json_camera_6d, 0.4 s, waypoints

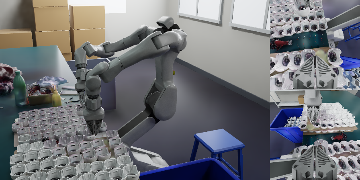R -282 109 1718, 16 96 -24, -96 9 -25, 3. L -213 226 1546, -5 83 56, 98 -7 20, 3. Base. Camera 847, 0 -94 -34
{"right": {"position": [-0.282, 0.109, 1.718], "rotation": [0.221, -0.270, -0.937, -0.963, 0.094, -0.254], "gripper": 0.003}, "left": {"position": [-0.213, 0.226, 1.546], "rotation": [-0.207, -0.556, 0.805, 0.977, -0.071, 0.201], "gripper": 0.003}, "base": [0.000, 0.000, 0.000]}

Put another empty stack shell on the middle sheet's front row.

{"right": {"position": [-0.276, 0.118, 1.699], "rotation": [0.216, -0.271, -0.938, -0.964, 0.096, -0.250], "gripper": 0.000}, "left": {"position": [-0.202, 0.180, 1.502], "rotation": [-0.311, -0.540, 0.782, 0.947, -0.109, 0.302], "gripper": 0.000}, "base": [0.000, 0.000, 0.000]}
